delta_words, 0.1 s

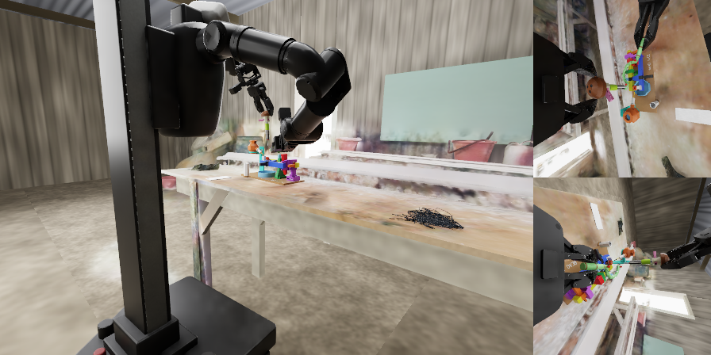R 50 102 1239, -14 30 94, 99 -3 16, 16. L 7 -66 1403, 41 87 28, -57 1 82, 54. Camera 258, 0 18 98, 100 0 0

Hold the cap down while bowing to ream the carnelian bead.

R left 11 down 1 away 12 tipaway 1 cw 2 tipleft 1 close 16 L right 0 close 15
